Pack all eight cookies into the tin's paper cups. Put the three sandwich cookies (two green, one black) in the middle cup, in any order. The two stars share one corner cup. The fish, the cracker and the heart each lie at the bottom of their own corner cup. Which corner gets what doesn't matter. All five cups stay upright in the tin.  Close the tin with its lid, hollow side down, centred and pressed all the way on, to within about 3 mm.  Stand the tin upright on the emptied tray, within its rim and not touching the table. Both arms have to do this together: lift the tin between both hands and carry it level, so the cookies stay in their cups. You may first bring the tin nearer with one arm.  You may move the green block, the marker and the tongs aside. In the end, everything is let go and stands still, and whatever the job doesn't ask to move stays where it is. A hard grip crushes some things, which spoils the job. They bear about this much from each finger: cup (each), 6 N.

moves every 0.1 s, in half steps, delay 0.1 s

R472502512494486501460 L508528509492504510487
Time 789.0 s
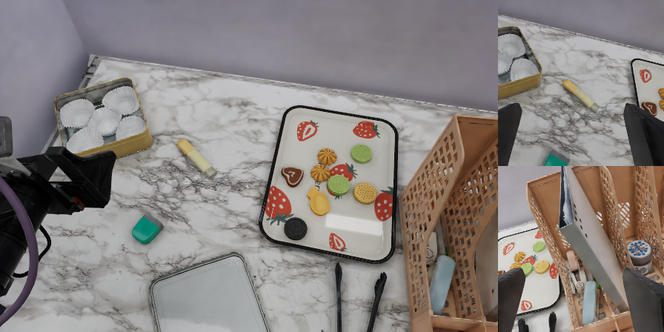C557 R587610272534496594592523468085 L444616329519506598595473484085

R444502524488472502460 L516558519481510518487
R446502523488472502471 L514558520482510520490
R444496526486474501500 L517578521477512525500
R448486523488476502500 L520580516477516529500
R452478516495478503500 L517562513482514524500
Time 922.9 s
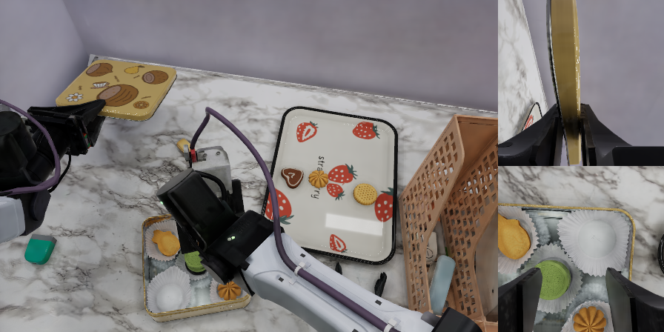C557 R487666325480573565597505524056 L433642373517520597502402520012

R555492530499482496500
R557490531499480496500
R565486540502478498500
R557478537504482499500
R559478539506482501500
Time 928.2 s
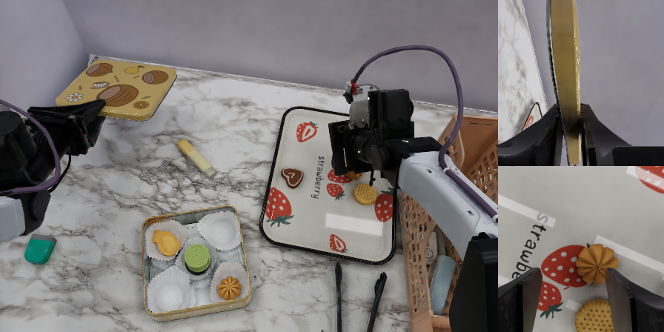C557 R554676366485574565597500522056 L433642373517520597502402520012

R528506509500522500500
R528512507498522500500
R527514505498520500500
R523514503498518500500
R517512503498514500500
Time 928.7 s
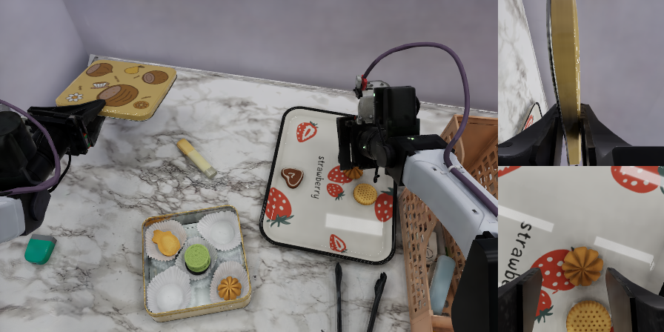C557 R557675368489573567599500515056 L433642373517520597502402520012

R513508502498512500500
R511508502498510500500
R511510502498510500500
R510512500498510498500
R508512498498508498500
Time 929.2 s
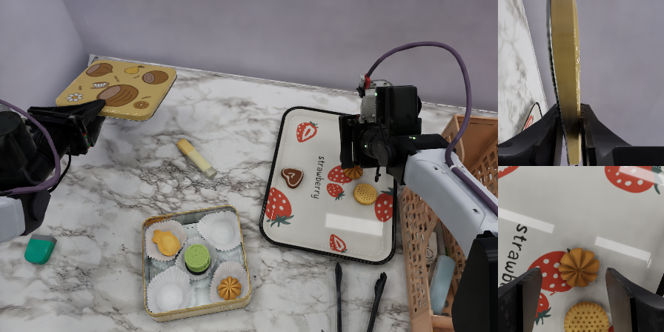C557 R558675368491573567599501512056 L433642373517520597502402520012

R506508499498506498500
hold
hold
hold
hold
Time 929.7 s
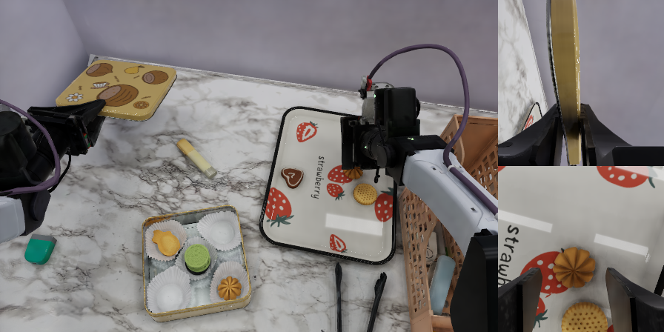C557 R559677368494574567600500509056 L433642373517520597502402520012

hold
R498516498
R498530498496500501500
R497540496494500499500
R500536498
R500530500496500501500
R500520502498500500500
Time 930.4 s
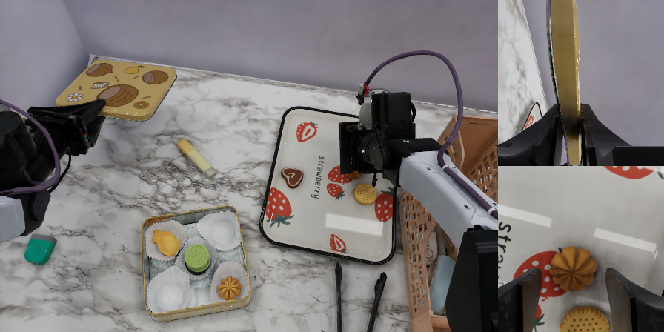C557 R560682368494576564600500508056 L433642373517520597502402520012

R498516502
R496518503498498500500
R497516505
R497516505
R496514503500498500500
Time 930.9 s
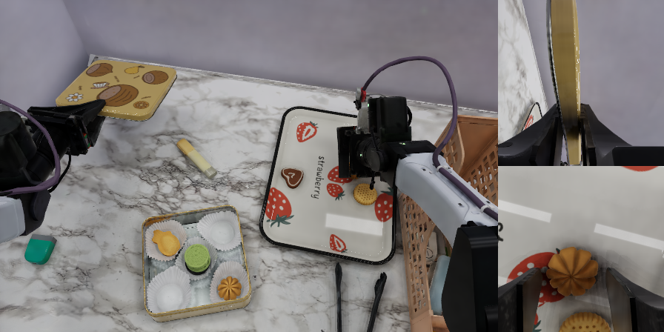C557 R560686367495578562600500508056 L433642373517520597502402520012

R496506503
R496504503
R499504504
R499504504
R499504504
R498504502
R498504502
R498504500
R498504498
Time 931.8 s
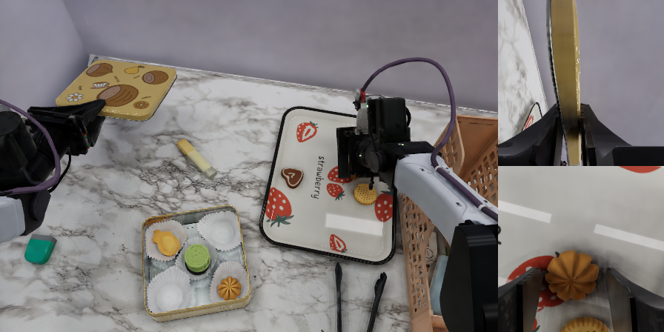C557 R560686368495578563600500508056 L433642373517520597502402520012

R498504498
R499504496
R499504496
R499504496
R499506496
R502508498
R502508498498500500474
R501508496498500500474
R499508496496500501481
